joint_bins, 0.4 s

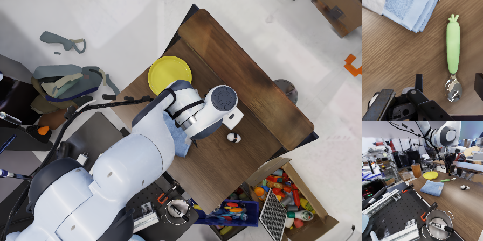R joints 11 41 -11 -102 10 143 33, 654 4 97, 0 -2 -100, 62 79 -1, 62. Camera 506 16 1145, 3 4 -100, 74 -67 0

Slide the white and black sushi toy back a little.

116 130 124 131 134 126 134 201
